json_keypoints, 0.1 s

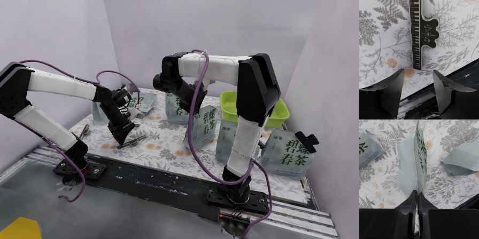R 213 -132 201, 59 -42 -69, -61 -79 -4, 1. L 166 205 47, 18 -18 -97, -69 -72 1, 48. Camera -365 -186 576, 80 17 -57, 20 -98 -1
{"right": {"points": [142.1, -82.3, 283.9, 219.3, -124.2, 201.4, 206.8, -140.6, 200.6]}, "left": {"points": [144.1, 226.6, 162.6, 142.8, 180.2, 46.9, 189.6, 229.0, 46.5]}}

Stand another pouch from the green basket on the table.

{"right": {"points": [152.7, -89.0, 275.5, 230.6, -139.9, 199.1, 218.4, -155.7, 199.8]}, "left": {"points": [144.1, 226.6, 162.6, 142.6, 180.0, 46.9, 189.7, 229.1, 46.5]}}
